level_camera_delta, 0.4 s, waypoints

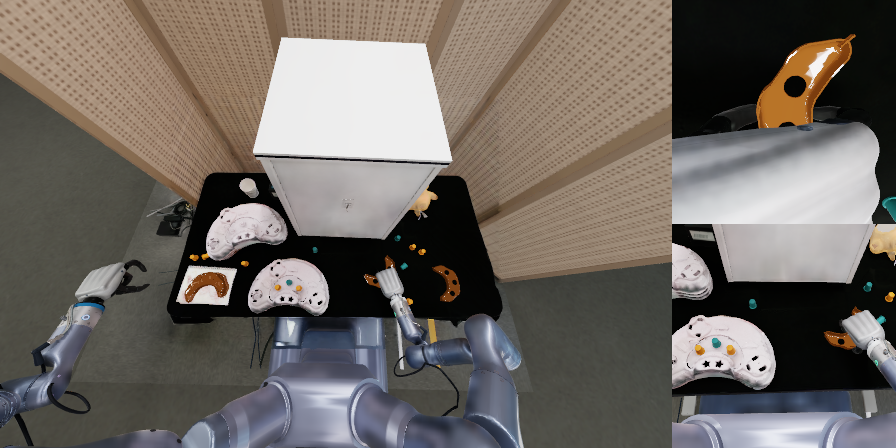R 214 886 92, -1 100 4, -33 -4 94, 48, tips 5 96 118, -7 137 140, -14 88 86, -30 82 72, -47 87 67. L -613 681 79, 26 96 12, -48 2 88, 46, tips -14 102 121, -5 139 141, 8 84 88, 24 83 75, 41 91 65. Camera 901, 2 93 37, 100 -2 0

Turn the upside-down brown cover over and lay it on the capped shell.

R500500500501499501452 L550499508496505484518t500497504i499505500
